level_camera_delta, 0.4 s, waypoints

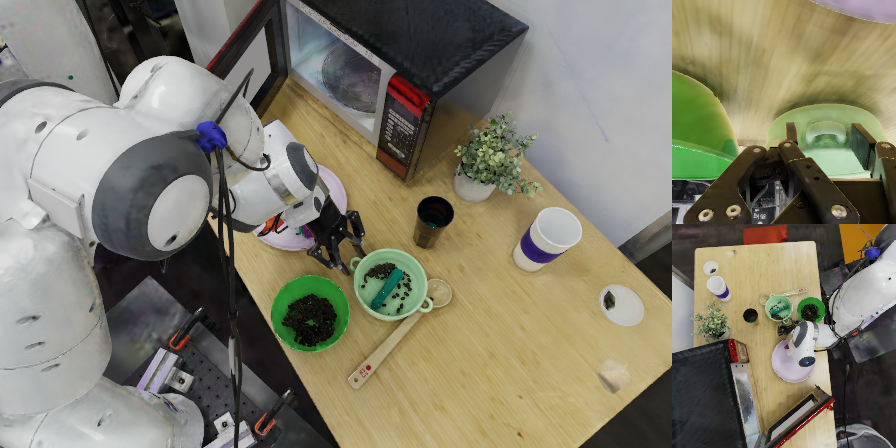R 36 890 366, 50 73 -46, 67 1 74, 49. Camera 940, 0 89 46, 100 0 0

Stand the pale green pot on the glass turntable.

R502509501502499502497
